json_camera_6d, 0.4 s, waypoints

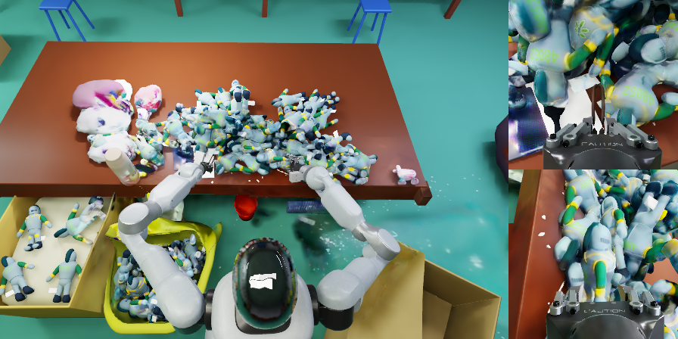R 154 -40 1467, -38 -28 88, 0 -95 -30, 55. L -236 -28 1550, 15 -16 98, 95 29 -10, 18. Camera 1673, 1 -51 -86
{"right": {"position": [0.154, -0.040, 1.467], "rotation": [-0.924, 0.118, -0.363, -0.003, -0.953, -0.302], "gripper": 0.055}, "left": {"position": [-0.236, -0.028, 1.550], "rotation": [0.272, -0.943, -0.191, 0.951, 0.294, -0.098], "gripper": 0.018}}

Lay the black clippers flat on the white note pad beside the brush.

{"right": {"position": [0.154, -0.040, 1.467], "rotation": [-0.924, 0.119, -0.363, -0.004, -0.954, -0.300], "gripper": 0.056}, "left": {"position": [-0.253, -0.030, 1.577], "rotation": [0.045, -0.986, -0.161, 0.999, 0.048, -0.014], "gripper": 0.014}}
